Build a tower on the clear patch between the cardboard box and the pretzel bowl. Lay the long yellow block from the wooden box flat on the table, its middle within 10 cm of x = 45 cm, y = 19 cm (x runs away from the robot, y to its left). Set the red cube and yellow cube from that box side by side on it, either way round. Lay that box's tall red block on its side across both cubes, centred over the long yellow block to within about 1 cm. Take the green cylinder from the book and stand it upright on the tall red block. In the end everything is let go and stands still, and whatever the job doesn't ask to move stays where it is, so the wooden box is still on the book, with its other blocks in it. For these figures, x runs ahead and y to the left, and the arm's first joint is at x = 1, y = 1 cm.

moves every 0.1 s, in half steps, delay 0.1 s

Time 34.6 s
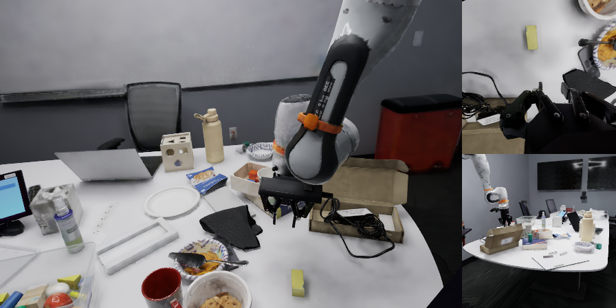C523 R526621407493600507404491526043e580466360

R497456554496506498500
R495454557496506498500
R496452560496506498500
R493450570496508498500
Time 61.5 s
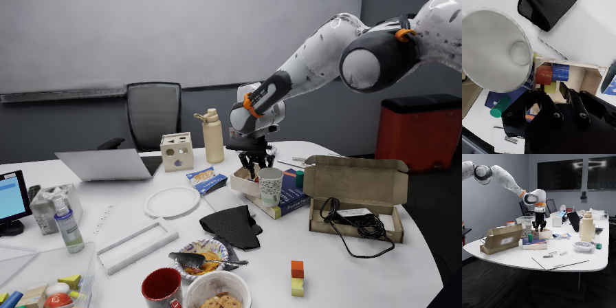C523 R515628481505600498414505550041e573513392

R511492505501506503500
R503492499
R498492495
R497492492
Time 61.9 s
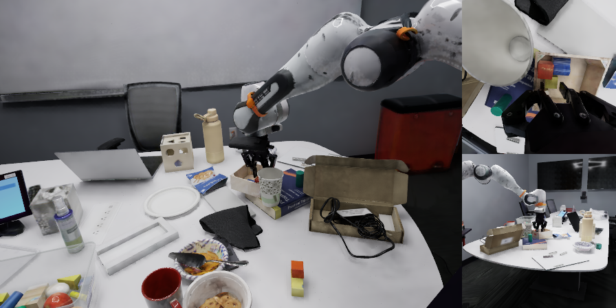C523 R517628483504600498415504553041e574513393

R498496495
hold
R504502502
R504502502
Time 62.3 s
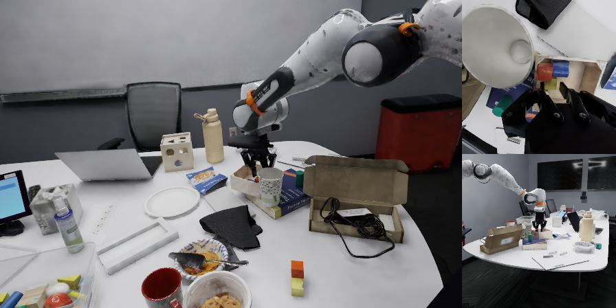C523 R516627482503600498415504553041e574511392

R503502504
R503502504
R503500504
R503500504
R503500504
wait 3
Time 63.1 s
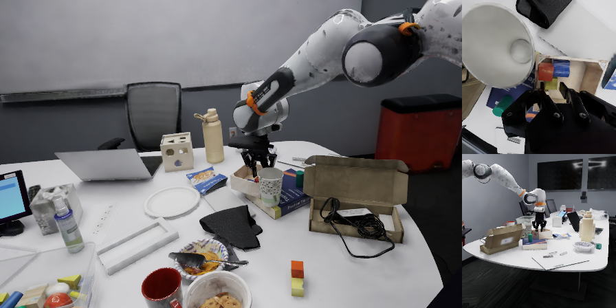C523 R517627482503600498415504553041e574511392

R497504507
R494508513
R494512513
R494516513
R495522511
R493526510
R493526510
